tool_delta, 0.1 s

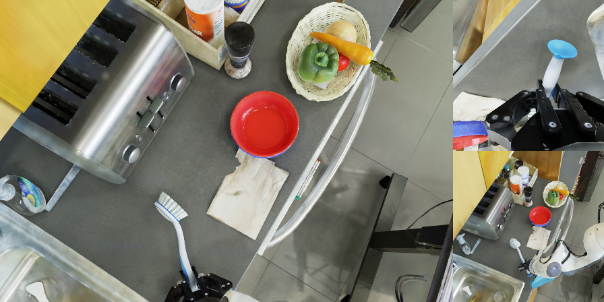R -74 810 -66, -32 82 48, -94 -19 -29, 19. Camera 843, 0 98 22, 100 0 0

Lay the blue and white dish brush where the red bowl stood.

R502494506499501504481
